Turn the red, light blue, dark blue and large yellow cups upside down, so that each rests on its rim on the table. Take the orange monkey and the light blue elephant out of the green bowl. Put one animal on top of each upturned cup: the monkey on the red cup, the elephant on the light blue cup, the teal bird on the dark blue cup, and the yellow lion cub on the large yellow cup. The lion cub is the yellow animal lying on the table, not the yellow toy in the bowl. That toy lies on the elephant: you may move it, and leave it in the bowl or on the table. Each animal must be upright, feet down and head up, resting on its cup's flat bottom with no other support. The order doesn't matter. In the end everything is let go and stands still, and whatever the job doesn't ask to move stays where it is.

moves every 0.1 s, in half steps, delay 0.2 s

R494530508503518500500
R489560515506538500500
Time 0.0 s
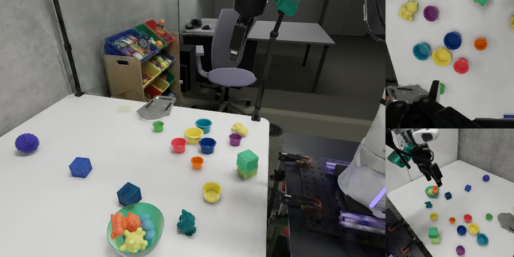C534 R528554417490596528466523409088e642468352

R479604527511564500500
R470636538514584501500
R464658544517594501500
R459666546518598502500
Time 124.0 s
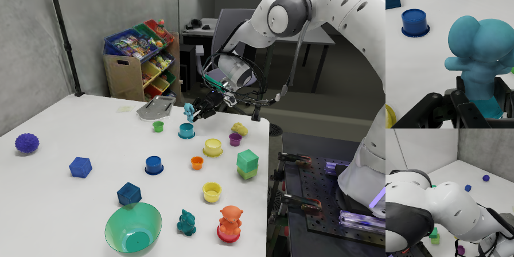C534 R495648482424548456449499586038e575529432

R467478511495500507490
R477470513
R484472512
R488474508
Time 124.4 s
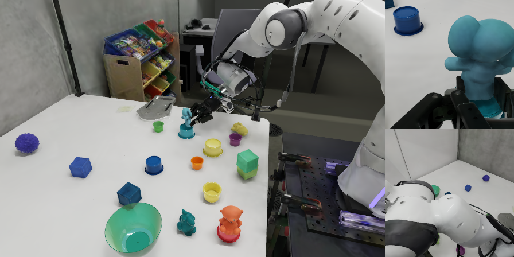C534 R492651483423545455450500586038e576536433

R490480504
R494486500
R499494499
hold
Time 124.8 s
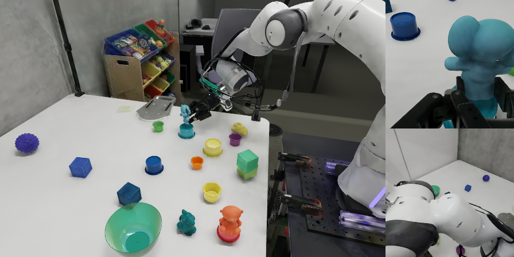C534 R490648484423544455449500586038e576537433

hold
hold
hold
R500514500503500500490
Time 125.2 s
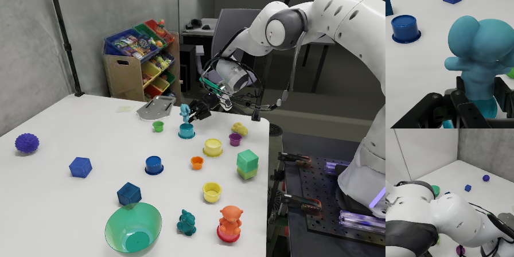C534 R490647484422543454449500586038e576537433

R501528499
R500534500
R499536501
R497532506
R495528507507498502490
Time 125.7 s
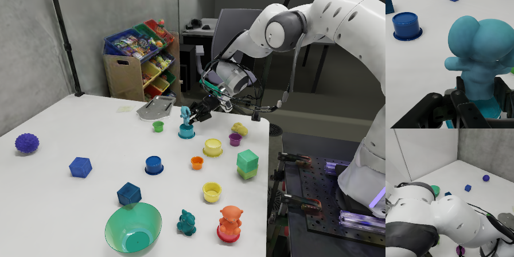C534 R491650483423544454449501586038e576538433

R495518510507500502490
R495512510507500502490
R497506508507500502490
R497506508507500502490
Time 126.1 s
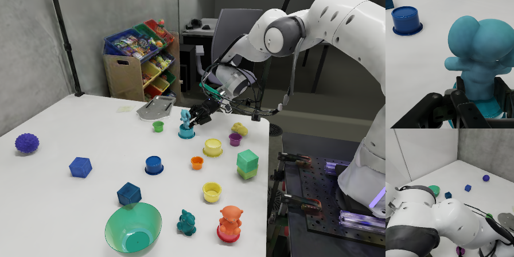C534 R491653482423544453449501586038e576541434

R498506507506500500514
R498506507506500500514
R498506507506500500514
R498506504504500502509
